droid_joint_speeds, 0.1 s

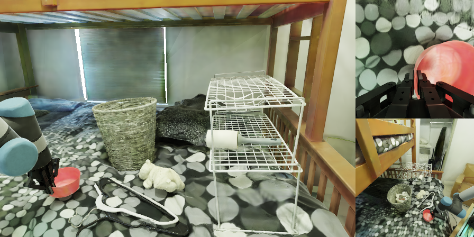R joints -157 -81 143 -165 -86 -104, 311 295 76, 17 16 -97, 77 59 23, 5. Camera 232 -476 511, 58 76 -30, 79 -61 -1

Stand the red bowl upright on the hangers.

[0.00, 0.06, 0.01, -0.07, 0.00, 0.00, 0.60]
